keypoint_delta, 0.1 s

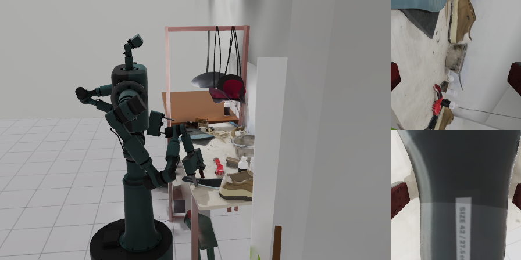R 19 841 1563, 29 95 -10, -35 1 -94, 85. L -155 736 2071, 98 20 -4, 21 -96 16, 86. Camera 855, 0 34 94, 100 0 0

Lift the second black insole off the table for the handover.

R500500500502500504498500496 L500500500501496501499504499
